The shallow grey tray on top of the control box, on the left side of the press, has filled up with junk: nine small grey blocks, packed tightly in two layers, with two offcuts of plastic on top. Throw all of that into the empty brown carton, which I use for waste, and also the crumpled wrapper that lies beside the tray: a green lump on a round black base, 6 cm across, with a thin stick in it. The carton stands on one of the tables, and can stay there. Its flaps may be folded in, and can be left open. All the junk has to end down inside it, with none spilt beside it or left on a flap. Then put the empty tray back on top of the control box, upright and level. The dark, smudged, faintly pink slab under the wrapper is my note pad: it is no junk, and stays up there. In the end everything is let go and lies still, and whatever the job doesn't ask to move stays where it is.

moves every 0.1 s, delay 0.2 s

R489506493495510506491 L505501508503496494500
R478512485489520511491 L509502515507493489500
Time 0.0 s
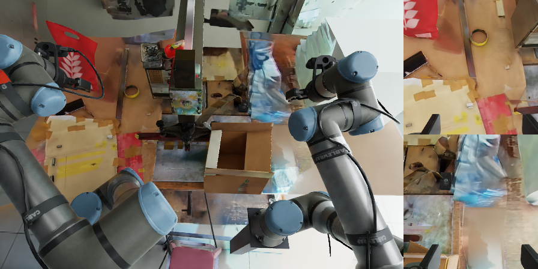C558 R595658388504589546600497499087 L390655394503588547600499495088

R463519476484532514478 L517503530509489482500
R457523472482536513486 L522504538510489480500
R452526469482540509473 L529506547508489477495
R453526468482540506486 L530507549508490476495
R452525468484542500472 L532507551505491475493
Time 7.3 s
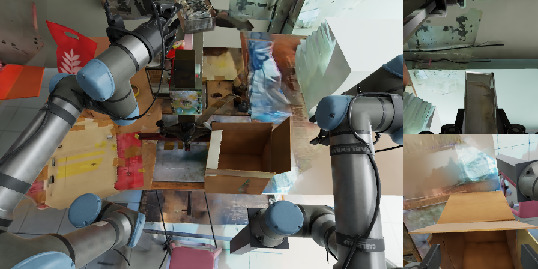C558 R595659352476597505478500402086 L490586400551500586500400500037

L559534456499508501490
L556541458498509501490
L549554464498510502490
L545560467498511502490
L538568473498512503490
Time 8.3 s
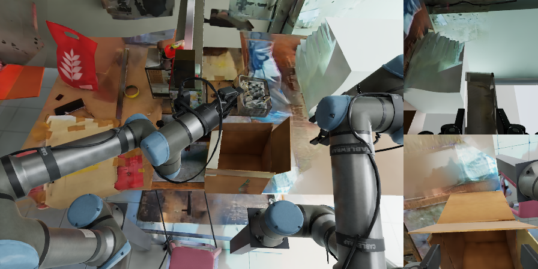C558 R595659352476597505478500402087 L533630366574508566508400504037

L509581495499512509490
L507582496500512510490
L505571498505513514490
L506559498511515518490
L506531500520515521490
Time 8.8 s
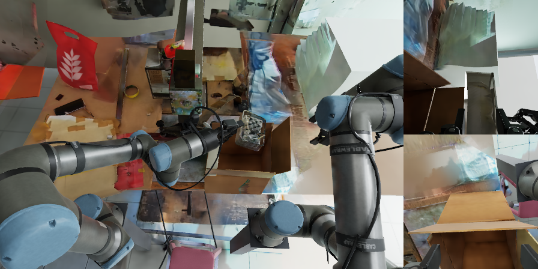C558 R595659352476597505478500402087 L538667362584520550523403501037

L506514501525516523490
L506499502529516523490
L505497502529516523490
L506498500529517522490
L506499499530519521490
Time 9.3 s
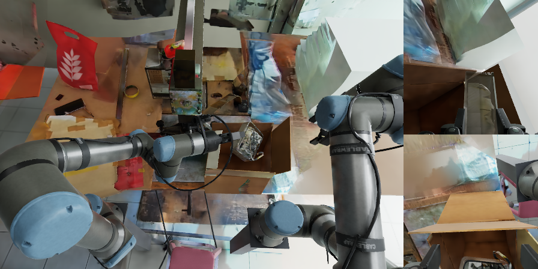C558 R595659352476597505478500402087 L541678362586533539548422460037

L507501496530522520490
L506501496530523519490
L506502495530524518490
L506502495531524517490
L505503494532525515490
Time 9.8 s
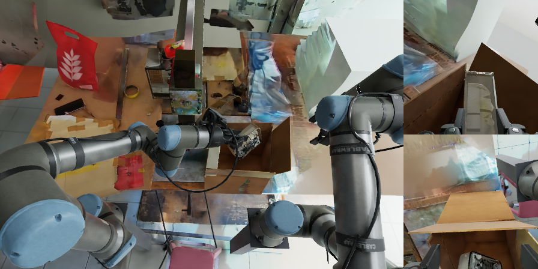C558 R595659352476597505478500402087 L544679361585544529545469416037

L504503493534526514490
L502503491537528513490
L501504490540530512490
L499505489542531510490
L499507488542532510490
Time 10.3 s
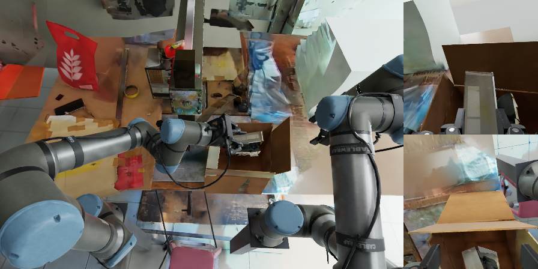C558 R595659352476597505478500402087 L546680358585549519506528404037

L499506490535526508490
L499505492527521507490
L499503496514511503490
L499501498506505501490
hold
